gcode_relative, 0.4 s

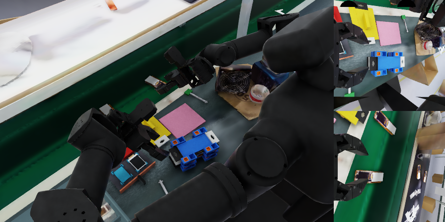R 557 -51 63, 68 15 -71, 29 -95 7, 73. L 302 183 110, -16 -55 -82, -96 28 0, 70. Camera -56 497 862, 47 -44 -77, -69 -73 0

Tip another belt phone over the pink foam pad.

T1 G91 G1 X44.0 Y-24.9 Z-19.9 A3.7 B1.1 C-4.9 S73.4
